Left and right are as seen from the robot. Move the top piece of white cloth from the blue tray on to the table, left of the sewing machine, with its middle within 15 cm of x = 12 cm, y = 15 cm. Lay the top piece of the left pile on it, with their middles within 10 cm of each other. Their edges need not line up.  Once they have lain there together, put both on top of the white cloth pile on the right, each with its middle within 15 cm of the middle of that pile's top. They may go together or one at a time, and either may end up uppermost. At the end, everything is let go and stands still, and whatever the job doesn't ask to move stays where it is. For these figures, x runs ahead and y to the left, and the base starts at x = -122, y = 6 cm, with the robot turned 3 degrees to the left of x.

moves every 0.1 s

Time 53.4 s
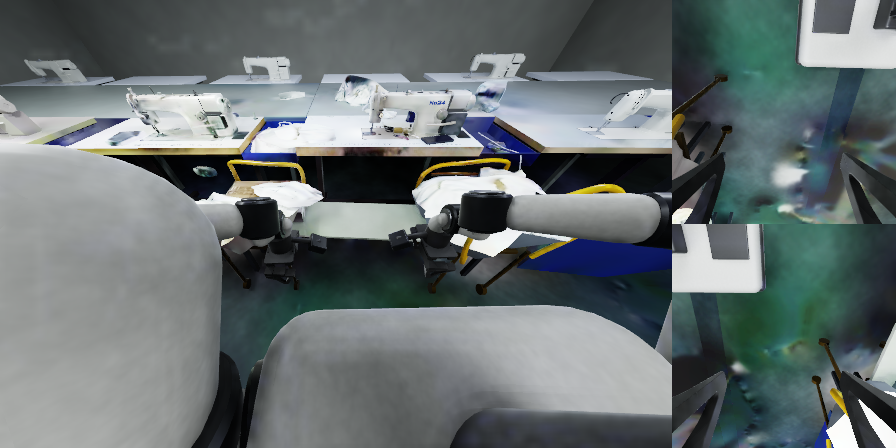C547 R559613316500600499498501600089e615525265 L466615313498600496505496400089e414526262

B505498500
B510497500
B514496500
B518495500
B519495500
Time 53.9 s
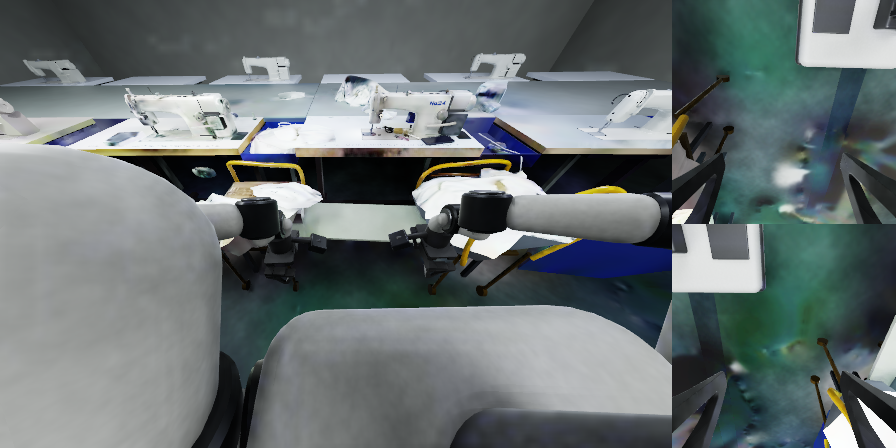C546 R562616322500600499498501600089e617528270 L469618319498600496505496400089e417529268

B519495500
B519494500
B519494500
B519494500
B519494500
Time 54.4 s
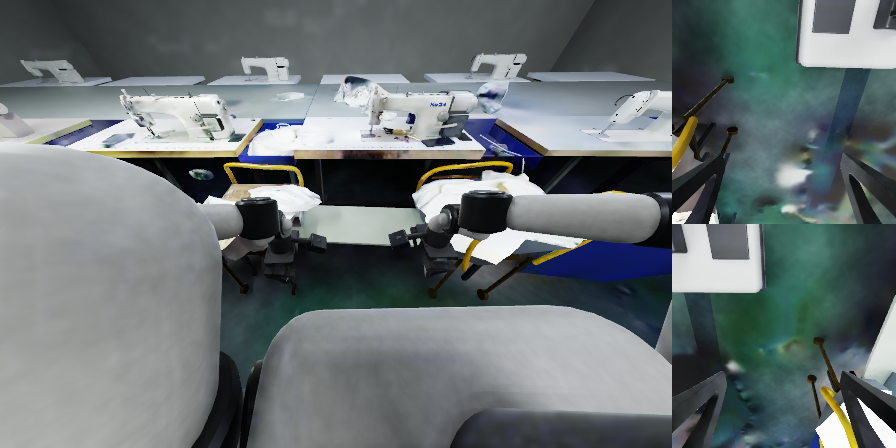C547 R559617321500600499497501600089e615528270 L466619318498600496506496400089e415529266

B519495500
B519495499
B519495500
B519494500
B519494500
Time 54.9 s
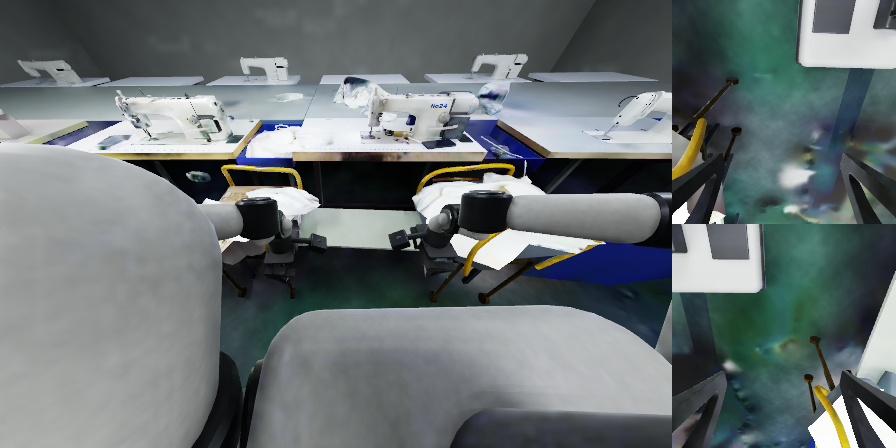C546 R560614322500600499498501600089e615526271 L467616320498600496505496400089e415526269

B519494500
B519494500
B519494500
B519494500
B518494500
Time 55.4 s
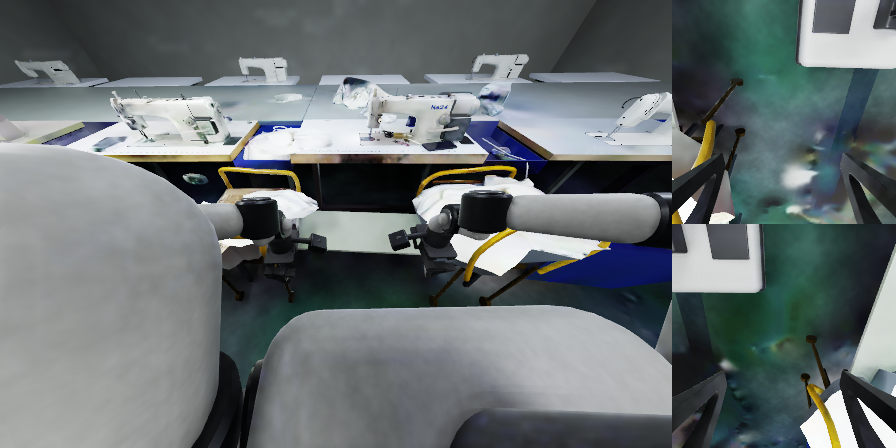C548 R557617317500600499497501600089e613529266 L464619314498600496506496400089e412530263

B518495500
B518495500
B519495500
B519494500
B519494500
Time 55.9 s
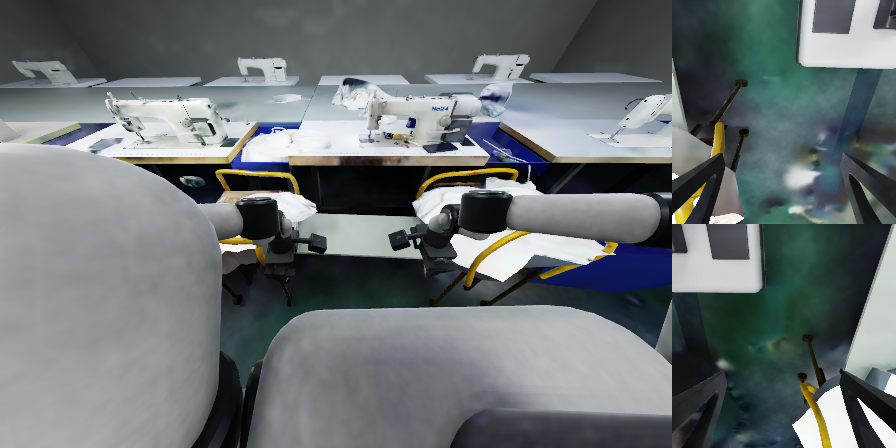C547 R555613324501600499496501600089e612525274 L462615320498600496508496400089e412526267

B519494500
B519494500
B519495500
B519495499
B519495499
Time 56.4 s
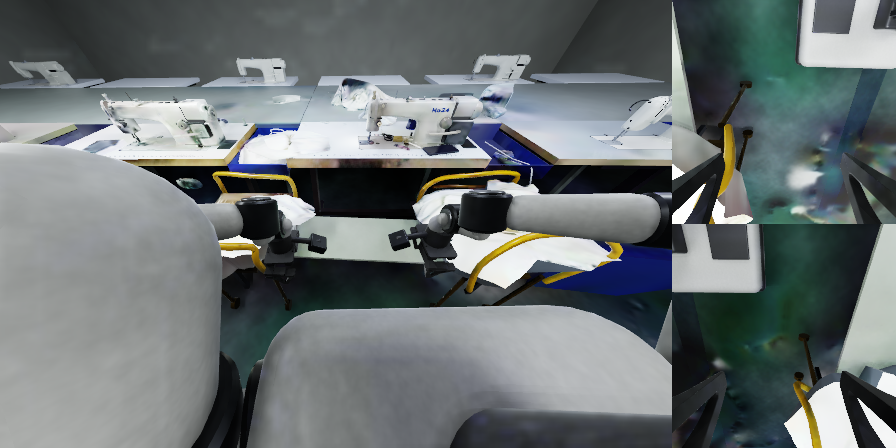C546 R560615321500600499498501600089e615527270 L466617319498600496505496400089e415528268

B519494500
B519494500
B519494500
B519494500
B519494500
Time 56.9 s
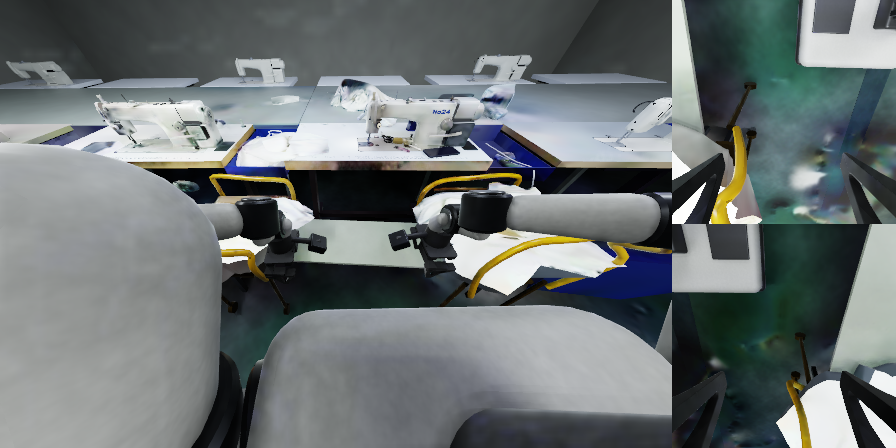C547 R558615322500600499498501600089e613527271 L464617319498600496505496400089e413528268

B519494500
B519495500
B519495500
B519495500
B519494500
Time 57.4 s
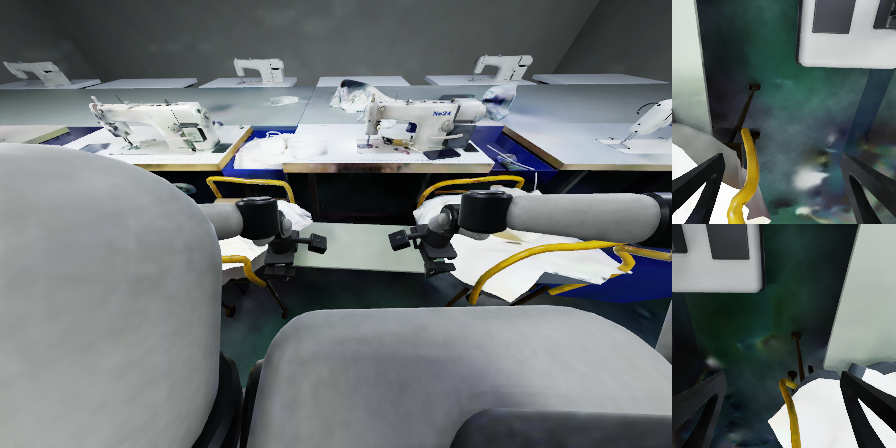C547 R560614321500600499497501600089e616526271 L466616318498600496506496400089e416527266

B519494500
B519494500
B519494500
B519495500
B519495500
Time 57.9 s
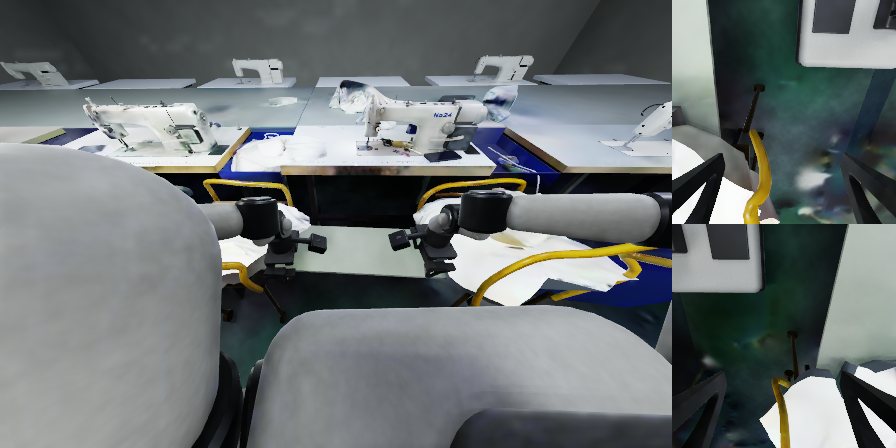C547 R558615319500600499498501600089e614527268 L465617317498600496505496400089e413527265

B519495500
B519494500
B518494500
B518494500
B518494499
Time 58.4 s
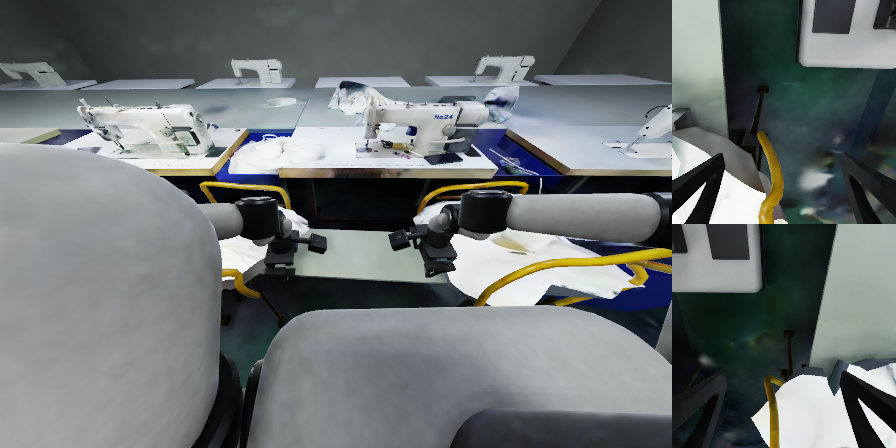C548 R558615321500600499498501600089e614527270 L465617318498600496505496400089e413528267

B519494499
B519494500
B519495500
B519495500
B519495500
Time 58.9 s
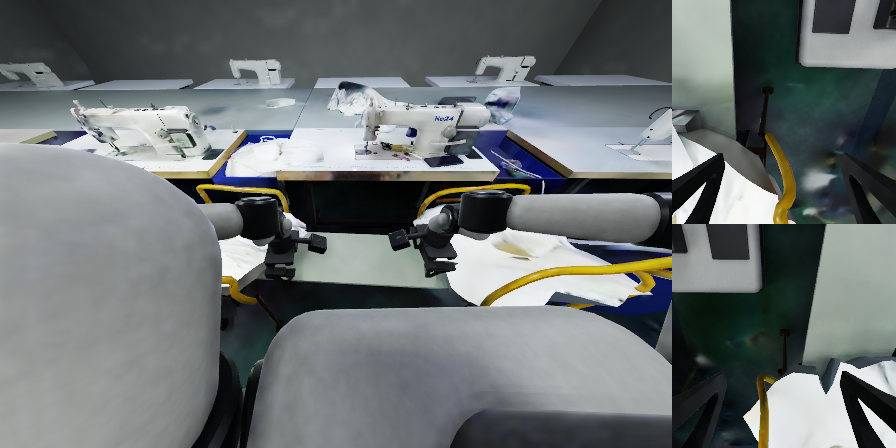C547 R559614319500600499498501600089e615526267 L466616317498600496505496400089e415526266

B519494500
B519494500
B519494500
B519494500
B519494500
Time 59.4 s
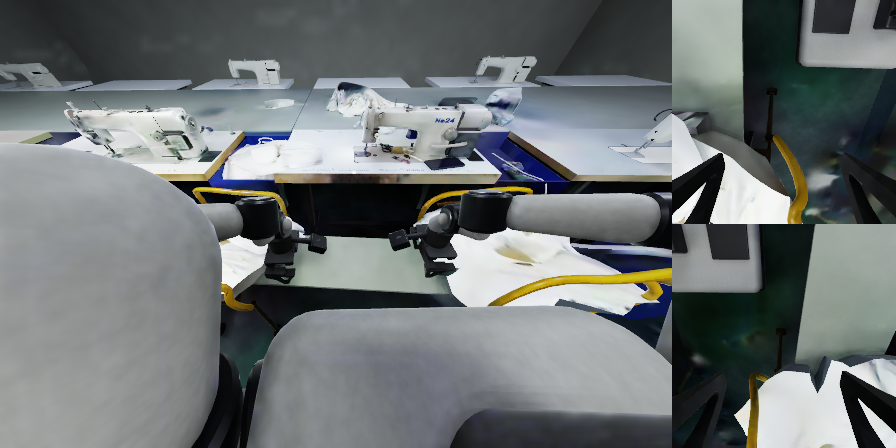C547 R560617320500600499497501600089e616529270 L466619317498600496506496400089e415529265

B519494500
B519495500
B519495500
B519495500
B519494499
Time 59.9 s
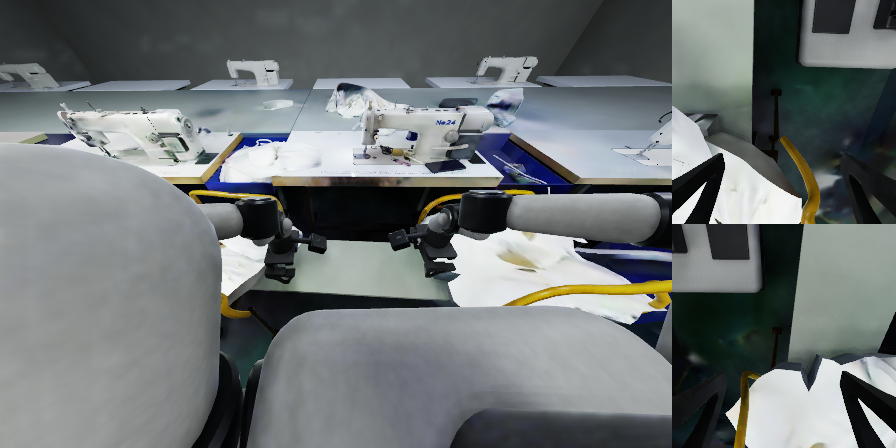C547 R558613320500600499497501600089e614525269 L465615317498600496506496400089e414526266

B519494499
B519494500
B519494500
B519495500
B519495500
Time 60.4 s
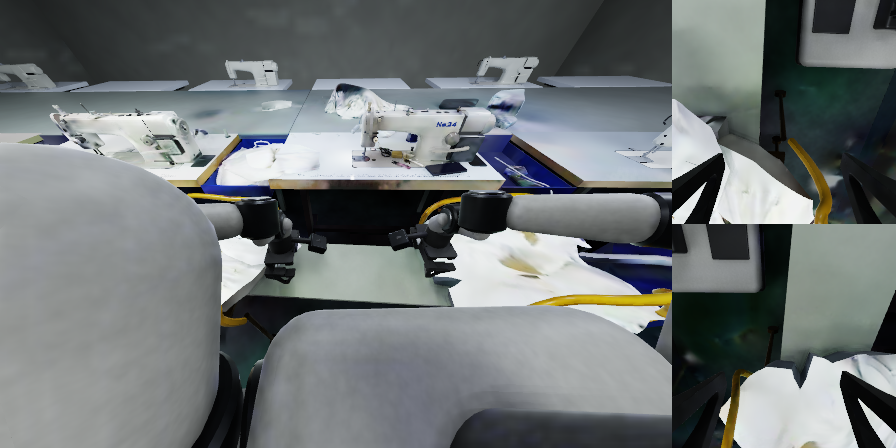C547 R553618320500600499497501600089e609529270 L459620317498600496506496400089e408530266

B519495500
B519494500
B519494500
B519494500
B519494500
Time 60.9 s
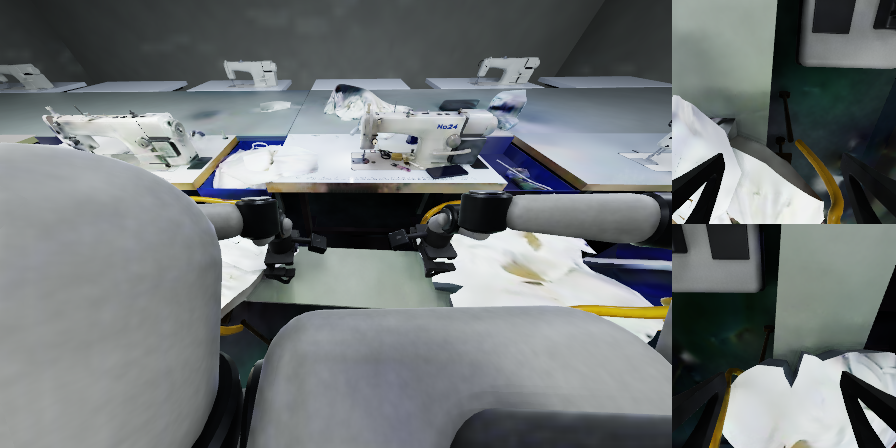C547 R558615321500600499499501600089e613527269 L465618320498600496504496400089e413528269

B519494499
B519494500
B519495500
B519495500
B518495500
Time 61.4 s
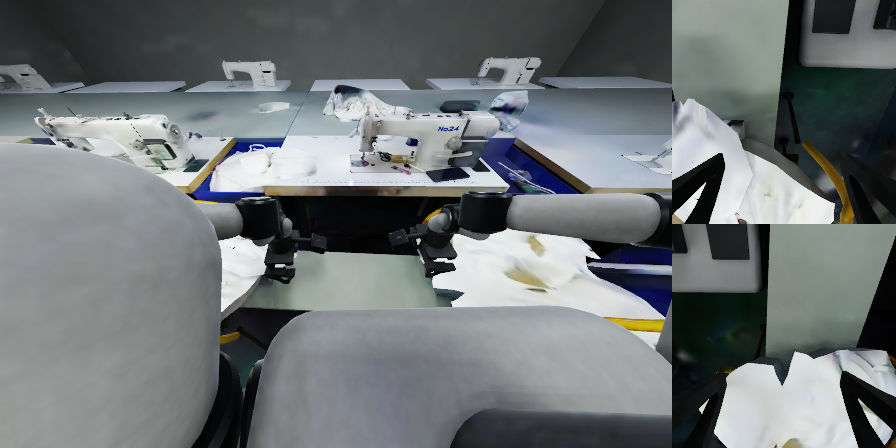C547 R556611320500600499497501600089e612523269 L463614317498600496506496400089e412524265

B518494500
B518494499
B519494499
B519494500
B519494500
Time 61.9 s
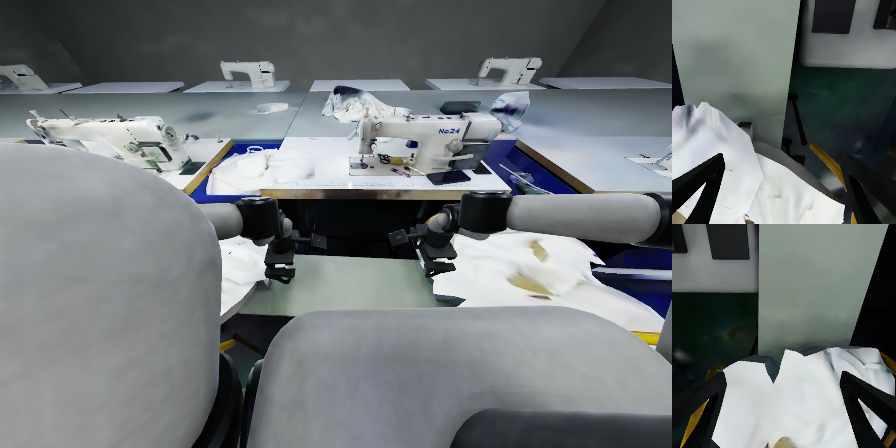C547 R559616318500600499497501600089e615528267 L466618315498600496506496400089e415529263

B519495500
B519495500
B519495500
B519494500
B519494500
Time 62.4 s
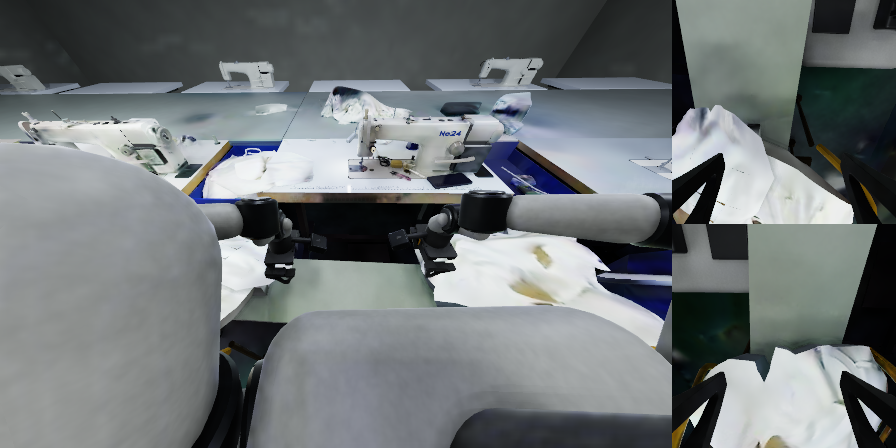C547 R559615325500600499497501600089e616527275 L466617322498600496506496400089e415528270

B519494500
B519494500
B519494500
B519494500
B519495500
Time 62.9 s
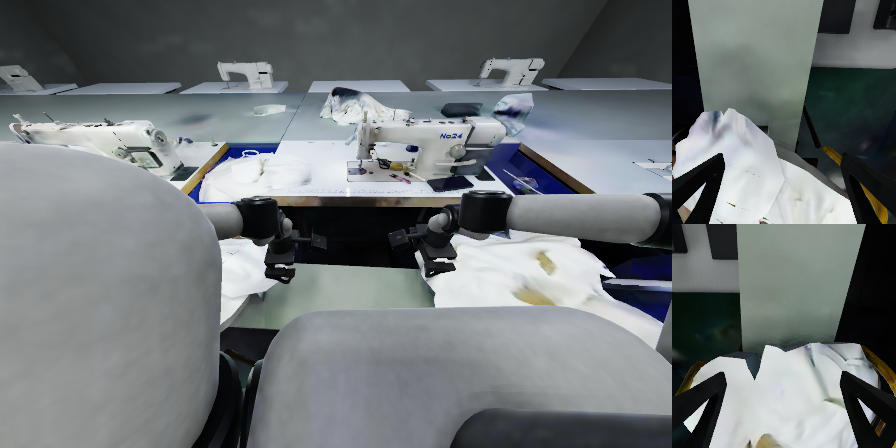C547 R559616321500600499498501600089e614528269 L466618318498600496505496400089e414529267

B519495500
B519495499
B519494500
B519494500
B519494500
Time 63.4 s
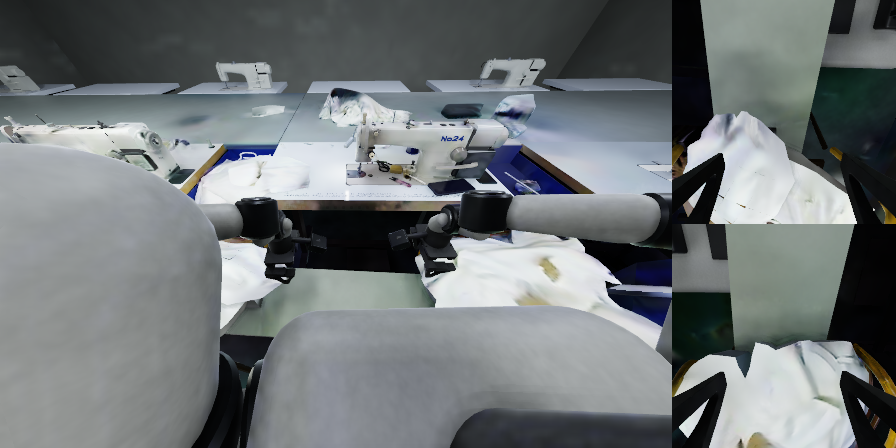C548 R561618314500600499499501600089e616530262 L468620313498600496504496400089e415531262

B519494500
B519495500
B519495500
B519495500
B519494500
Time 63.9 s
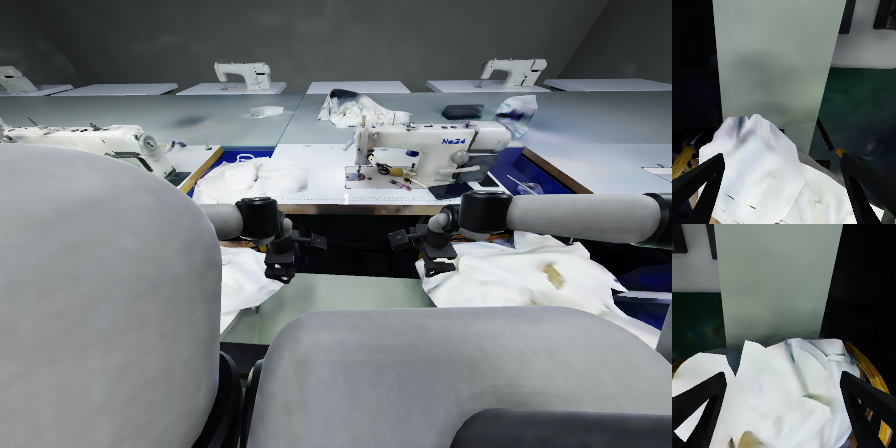C547 R558614318500600499498501600089e613526267 L464616315498600496505496400089e413527264

B519494500
B519494499
B519494499
B519494500
B519494500
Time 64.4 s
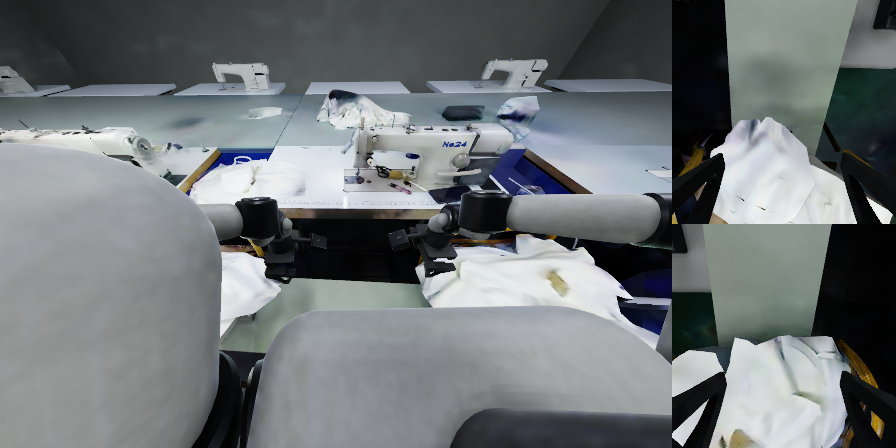C547 R562617317500600499496501600089e619529267 L469619313498600496507496400089e418529261

B518495500
B518495500
B518495500
B519494500
B519494500
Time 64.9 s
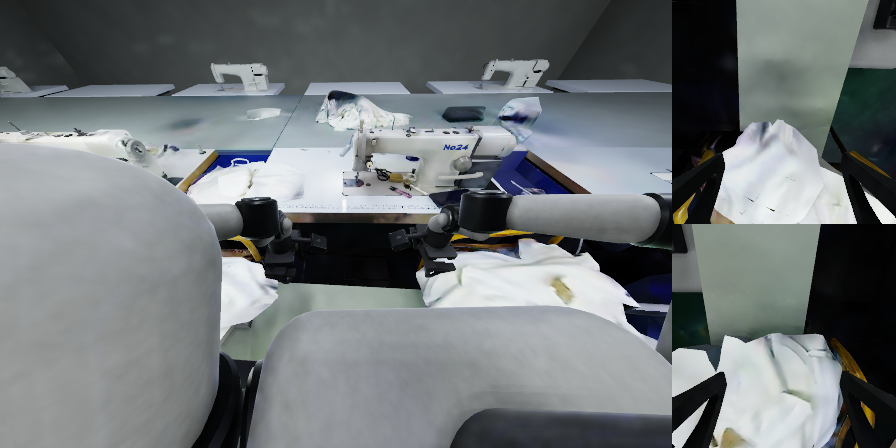C547 R559612321500600499496501600089e615524271 L466614317498600496507496400089e415525265

B519494500
B519494500
B519494500
B519494500
B519495500
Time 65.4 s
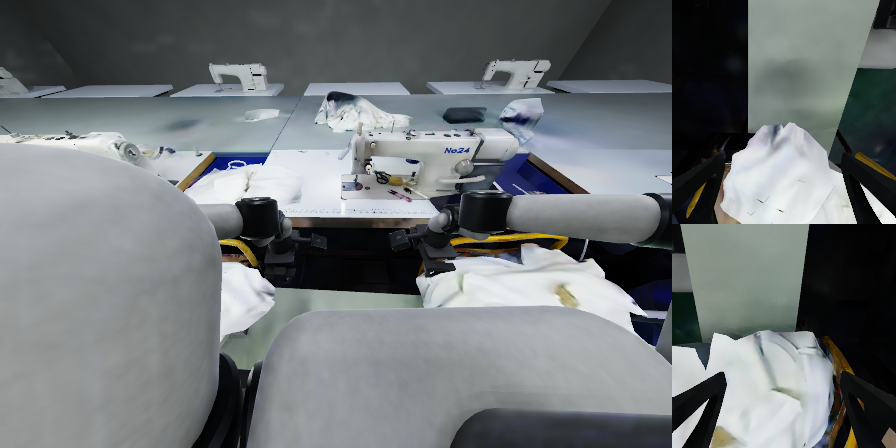C547 R559612321500600499498501600089e614524270 L466614319498600496505496400089e414525268

B519495500
B519495499
B519494499
B519494500
B519494500
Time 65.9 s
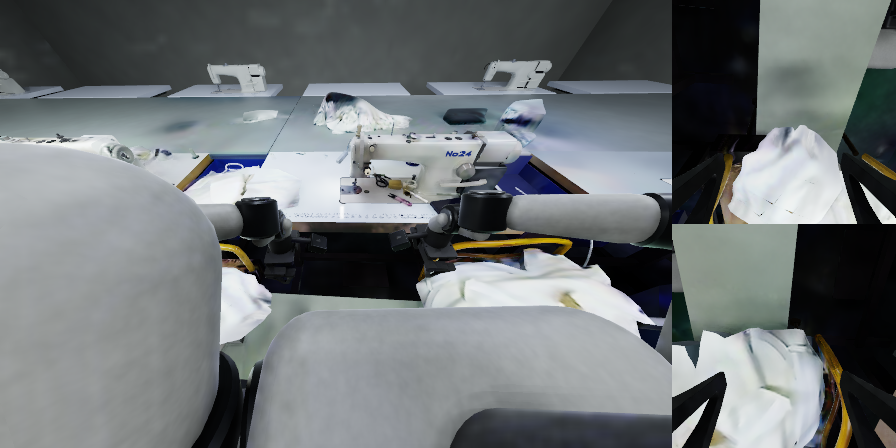C547 R558612322500600499498501600089e613524271 L464614319498600496505496400089e413524268

B519494500
B519495500
B519495500
B519495500
B519494500
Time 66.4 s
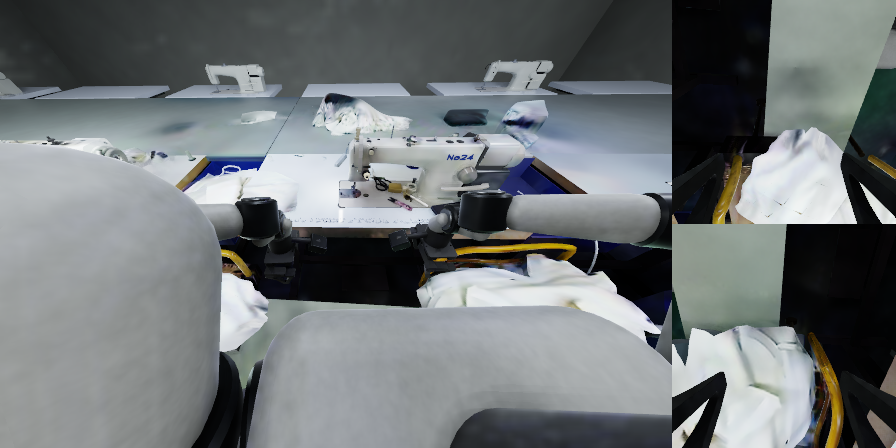C546 R559614322500600499497501600089e615526272 L466616319498600496506496400089e415526267

B519494500
B519494500
B519494500
B519494500
B519494500
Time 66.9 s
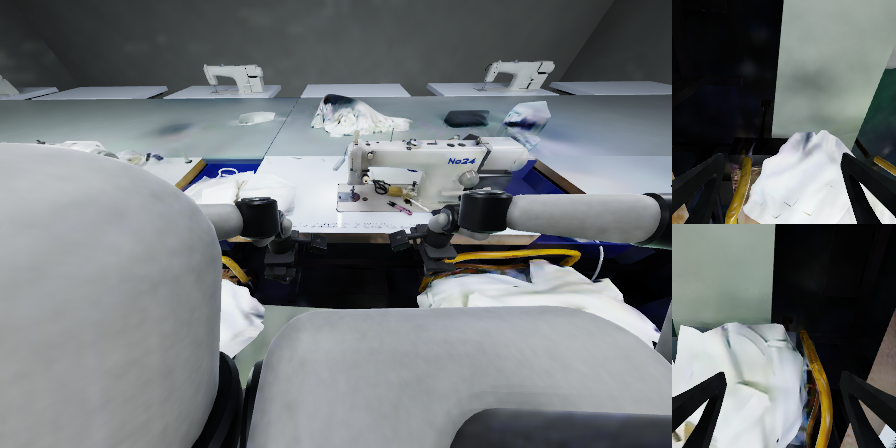C546 R559614322500600499499501600089e614526270 L466616320498600496504496400089e414527269

B519495500
B519495500
B519495500
B519494499
B519494500
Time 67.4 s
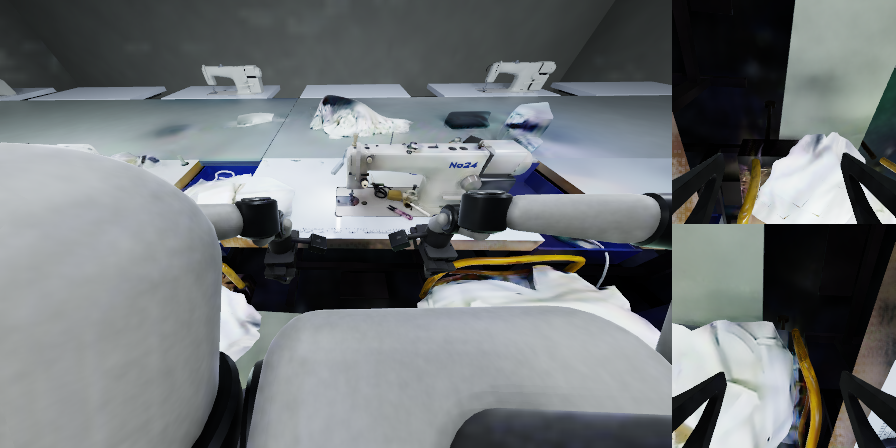C546 R560614323500600499497501600089e616526272 L467616320498600496506496400089e415527268

B519494500
B519494500
B519494500
B519494499
B519495500
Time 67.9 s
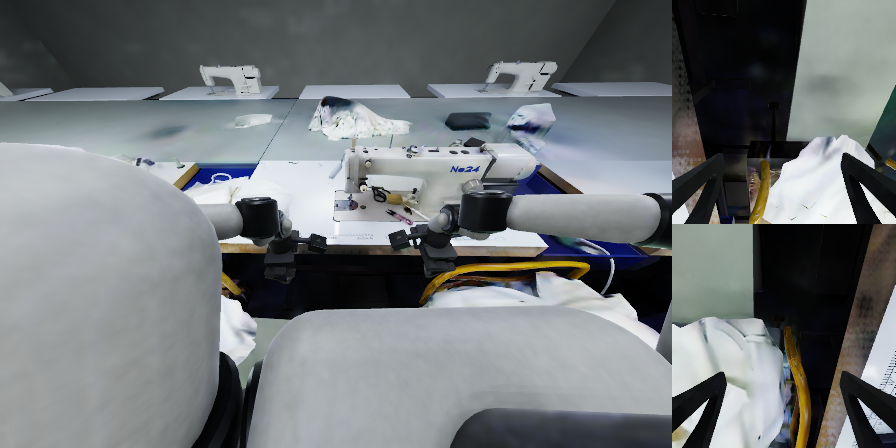C546 R560616325500600499497501600089e615528274 L466618322498600496506496400089e415529270

B518495500
B518495500
B518494500
B514495500
B509497500
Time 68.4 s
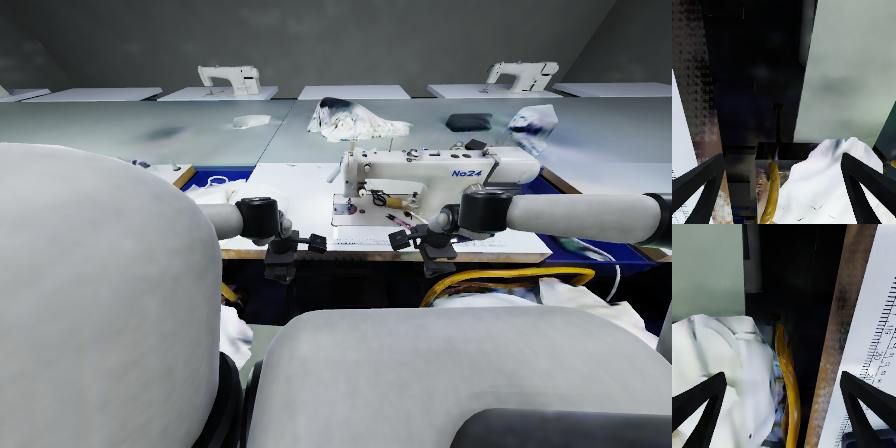C547 R560615322500600499498501600089e615527271 L467617320498600496505496400089e415527269

B505498500
hold
hold
hold
hold
L492496508500498500481
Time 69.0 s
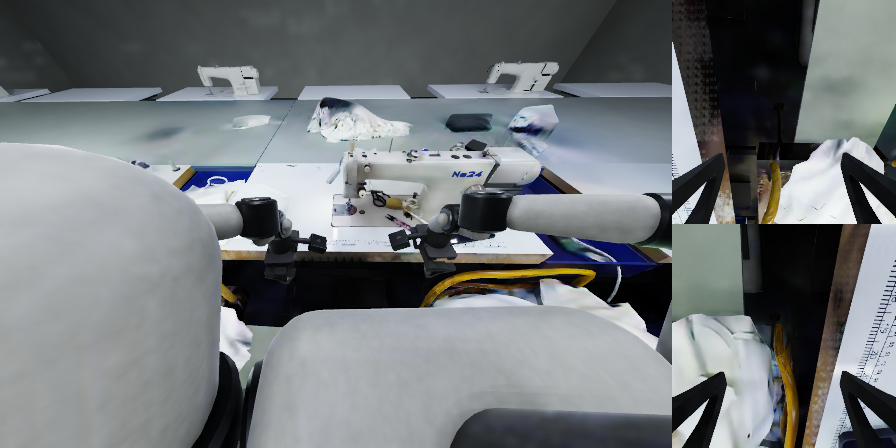C547 R560615322500600499498501600089e615527271 L467617320498600496505496400085e415527268

L485493516501495500481
L473488527501492500489
L467486531501491500500
L462482537502489500500e502486499
L461481538502489500500e503488502
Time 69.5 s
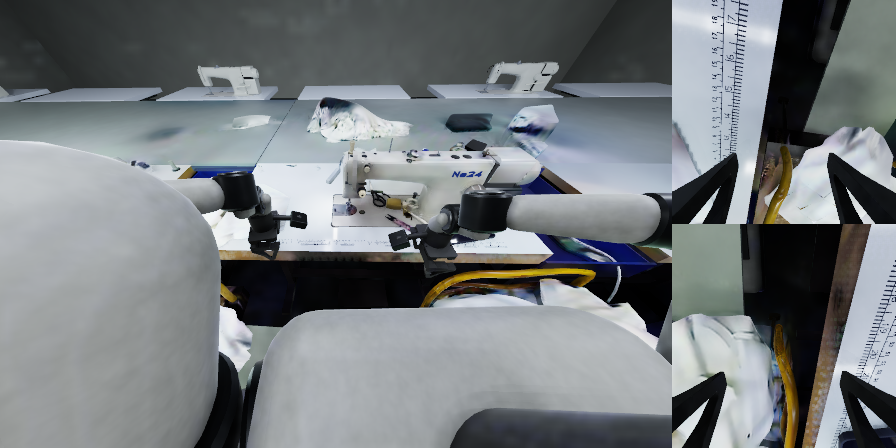C547 R560615322500600499498501600089e615527271 L452610334499600497520498402069e415524268

L464479539502490501500
L470481537502491500500
L477486530501492499500
L480489524501493499500
L488492516501496499500
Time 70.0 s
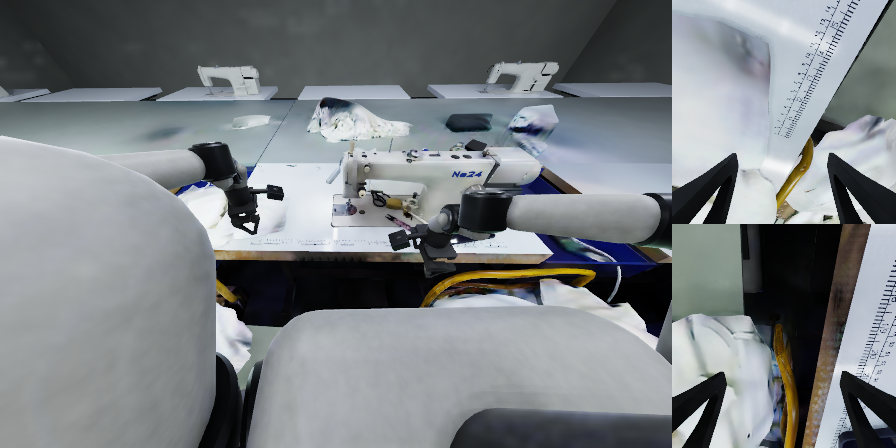C547 R560615322500600499498501600089e615527271 L437603349499600500535501406069e416522270

L492494512
L497497506
L500498503
L502499501
L501499502
L501499502
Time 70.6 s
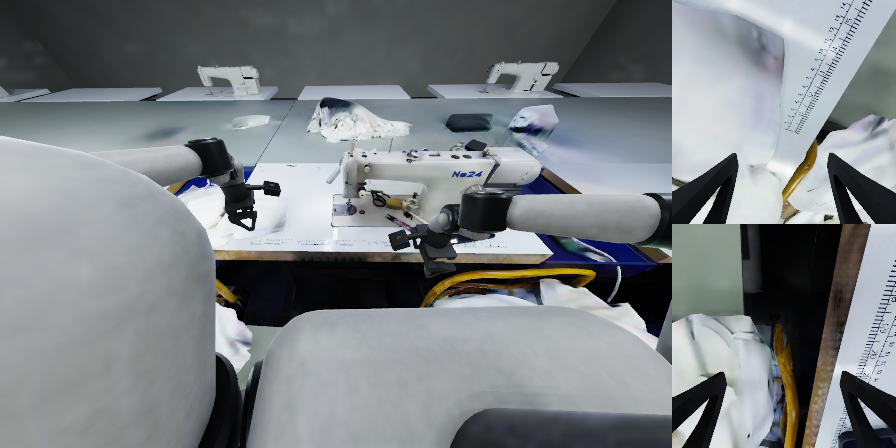C547 R560615322500600499498501600089e615527271 L436602350499600500536500407069e416523271

L501498501
L500498501
hold
hold
hold
L503509504500500500491
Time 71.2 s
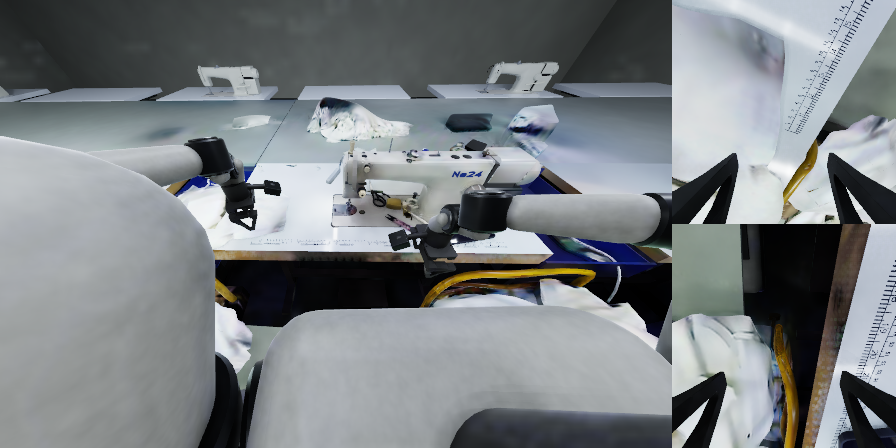C547 R560615322500600499498501600089e615527271 L436602351499600500535501406067e416523272

L507517508500500500491
L513530513499500499494
L516539514
L512535509499501500500
L508526503
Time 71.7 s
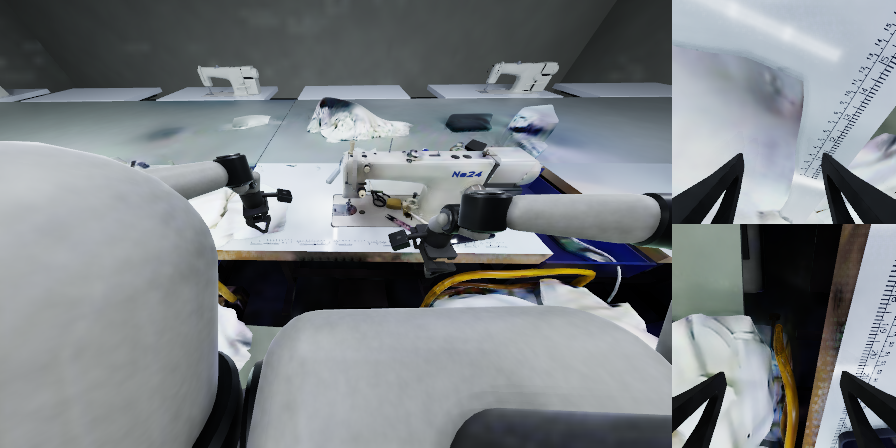C547 R560615322500600499498501600089e615527271 L441613357501600500534500406059e419531279

L502518500
L499517499
L500515498
L501512499
L501507499
